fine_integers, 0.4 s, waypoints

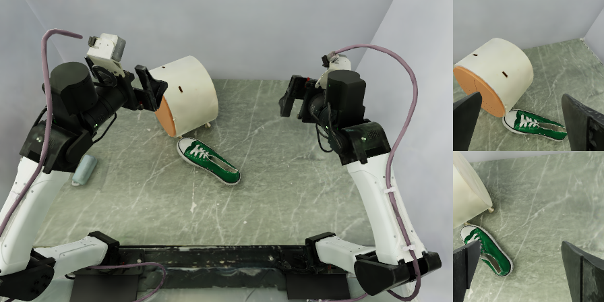R 320 -219 367, 90 16 -42, 7 -97 -21, 85. L 304 151 452, 90 -43 -12, -41 -90 16, 85. Camera -183 -7 953, 52 -3 -85, -1 -100 3
31963,-21855,36654,-24731,738,-15562,8540,30435,15098,45203,20667,-2932,17721,8540

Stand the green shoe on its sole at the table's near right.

31963,-21855,36654,-24731,738,-15562,8540,30401,13085,41701,21889,-5819,16888,8540
